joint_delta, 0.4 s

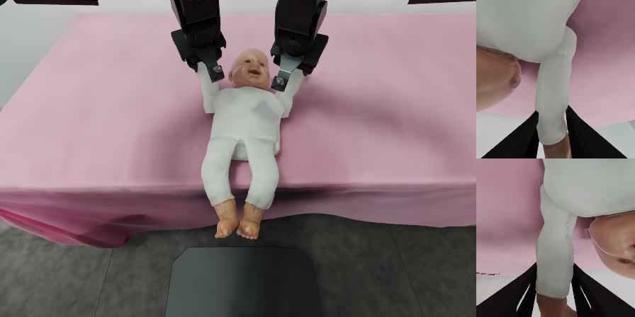R joints -97 15 108 -76 -9 78 26, 654 -127 116, 38 -27 -89, 51 86 -5, 45. L joints 96 -17 -107 76 -15 -73 3, 671 115 113, 33 10 -94, -43 90 -5, 34. Torso joints 117. Base. Camera 216 26 423, 50 -1 -87, 0 -100 0

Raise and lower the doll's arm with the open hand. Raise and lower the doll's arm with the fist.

R495517551619206446605489 L470486549358722452375489 B500500500
